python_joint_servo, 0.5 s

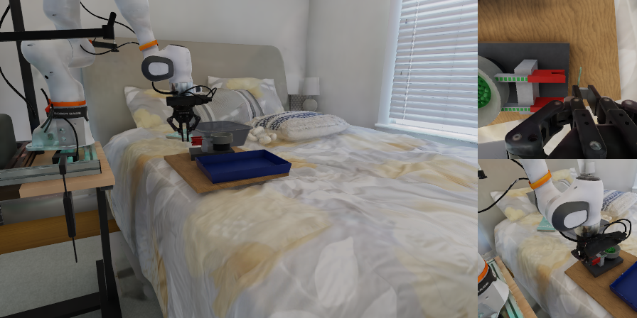R joints -43 12 26 -154 -10 166 -91, 407 -96 110, 4 5 -100, -99 16 -4, 16. Camera 164 -1309 344, 35 90 -25, 93 -36 0
arm.servo_j([-0.759, 0.218, 0.449, -2.679, -0.168, 2.899, -1.580])
arm.gripper.move(0.016)

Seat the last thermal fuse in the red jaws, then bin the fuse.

arm.servo_j([-0.741, 0.238, 0.433, -2.654, -0.189, 2.881, -1.564])
arm.gripper.move(0.000)
